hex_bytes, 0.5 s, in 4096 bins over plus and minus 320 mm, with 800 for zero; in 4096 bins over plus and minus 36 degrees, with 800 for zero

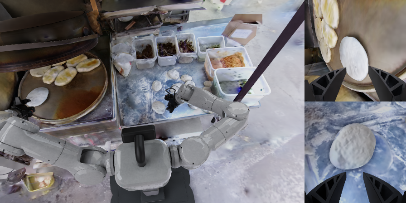R 86 1141 610, -40 91 13, 29 -1 96, 30. L -744 930 524, -12 67 74, 11 75 -66, 49. Camera 1180, -2 87 50, 100 3 0

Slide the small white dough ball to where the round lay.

8307FB8987FF7FF80871680080080080080080072E
